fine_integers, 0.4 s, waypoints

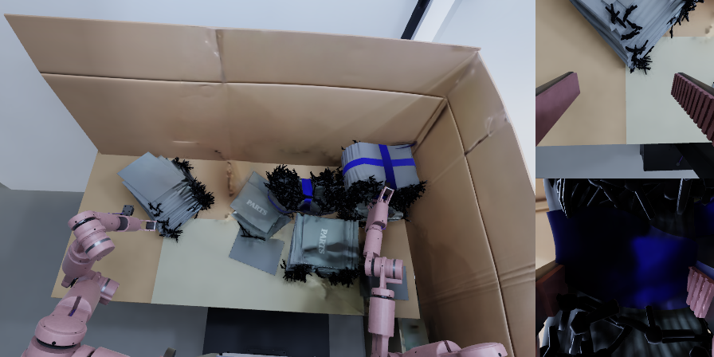R 595 -376 184, 93 -28 -25, -19 22 -96, 67. L 386 432 229, 28 -3 -96, -2 -100 2, 81. Camera 73 21 1264, 44 1 -90, 6 -100 1
59455,-37592,18404,-10646,16875,-11675,6747,38595,43164,22870,30829,-211,4468,8140

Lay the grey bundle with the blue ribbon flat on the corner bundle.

59382,-37589,18132,-10891,17071,-11674,3352,38602,43175,22877,30829,-209,4468,8140
